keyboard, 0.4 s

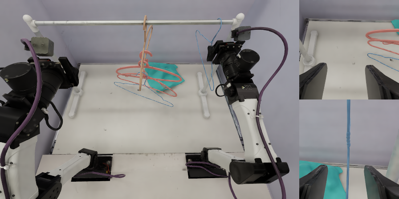R 293 399 509, -8 -7 99, 100 -1 7, 44. L -284 378 351, -2 19 98, 100 0 2, 44. Camera 851, 1 86 52, 100 -2 0

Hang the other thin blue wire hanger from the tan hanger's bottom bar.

L> x1
